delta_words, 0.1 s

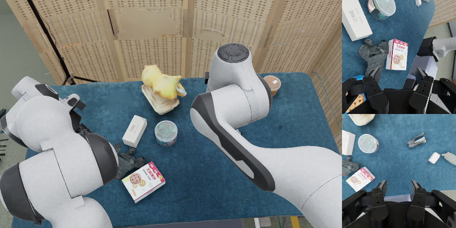R 128 806 425, 0 100 1, 100 0 -5, 47. L -286 970 431, 65 69 -31, 47 -69 -56, 66. Camera 1181, -1 87 49, 100 2 0

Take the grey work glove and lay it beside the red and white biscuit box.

R right 0 close 1 L left 4 near 1 tipnear 1 tipleft 1
